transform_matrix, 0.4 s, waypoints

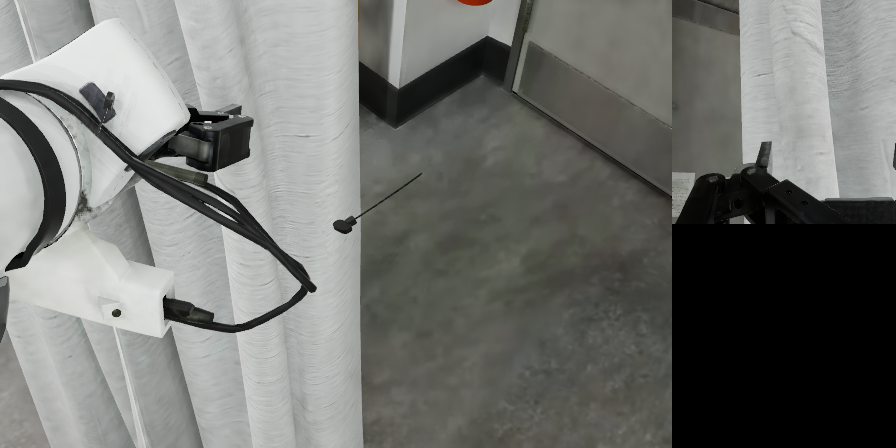R 458 -79 1391, 82 20 -54, -23 97 1, 88. Camera 116 -411 1814, 55 32 -77, 50 -87 0
matrix: -0.524 -0.228 0.821 0.458 -0.116 0.974 0.196 -0.079 -0.844 0.007 -0.536 1.391; gripper: 0.088

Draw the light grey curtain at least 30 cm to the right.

matrix: -0.453 -0.252 0.855 0.504 -0.118 0.968 0.223 -0.076 -0.884 0.000 -0.468 1.396
